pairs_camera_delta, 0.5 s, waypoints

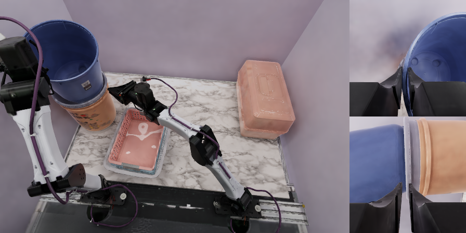R -284 -120 853, -79 -51 35, 1 56 83, 11. L -478 -152 612, -72 -42 55, 61 -76 23, 12. Camera 939, 2 -54 -84

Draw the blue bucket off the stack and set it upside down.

R: grip=+2 | L: position x=+19 y=-26 z=-59 rotation rx=+15.7 ry=+3.2 rz=+3.6 grip=-12
